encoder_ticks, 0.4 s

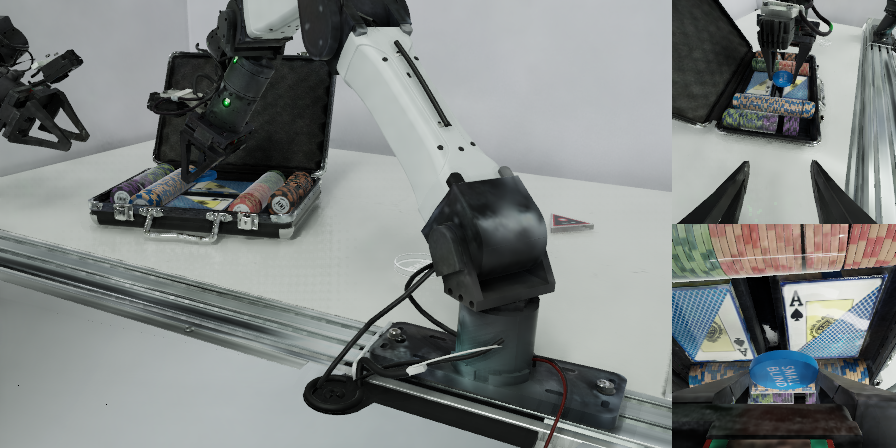R joints 57 144 129 -50 -21 -41, 263 121 71, -9 52 -85, -98 -21 -2, 49. L joints 8 51 23 -37 52 60, 187 293 114, 34 -75 -57, -91 -41 -1, 61. Camera -497 -514 318, 84 44 -32, 47 -88 1
2701,3688,3511,1476,1814,1586,49,2133,2629,2306,1628,2642,2728,61

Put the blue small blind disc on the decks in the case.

2710,3690,3489,1486,1800,1569,44,2133,2629,2306,1628,2642,2728,62
